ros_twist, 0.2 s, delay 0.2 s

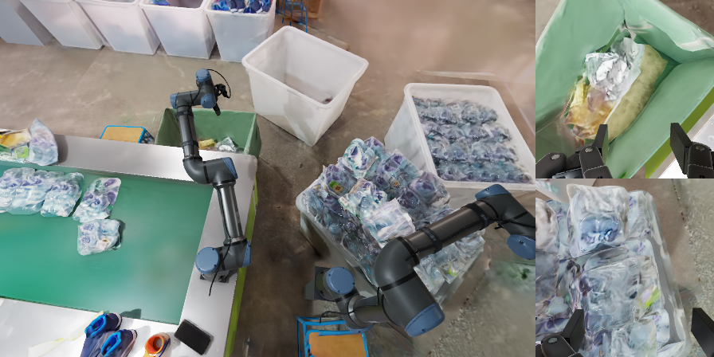R 202 -873 490, 15 -21 -97, -82 -58 0, 88. L 889 475 265, 16 -1 -99, -79 -61 -12, 55. Camera -172 -1 1428, 47 7 -88, 14 -99 0

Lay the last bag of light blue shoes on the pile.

right_twist: {linear: {x: 0.000, y: 0.000, z: 0.000}, angular: {x: 0.00, y: 0.00, z: 0.00}}
right_gripper: {position: 0.088}
left_twist: {linear: {x: -0.246, y: 0.414, z: -0.028}, angular: {x: -0.08, y: 0.14, z: -0.11}}
left_gripper: {position: 0.055}
